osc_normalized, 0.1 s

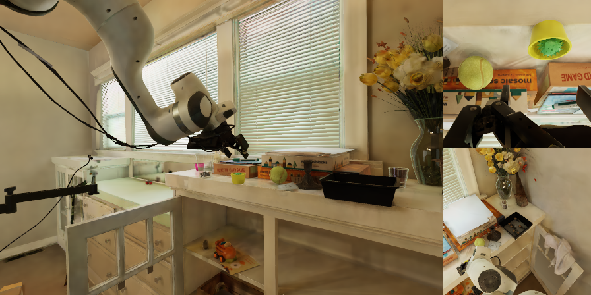R 735 132 106, 72 11 -68, -15 99 0, 76. Camera 197 -453 164, 62 78 -3, 78 -62 -2

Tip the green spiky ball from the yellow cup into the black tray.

[-0.002, 0.004, -0.014, 0.000, -0.006, -0.001, -0.72]
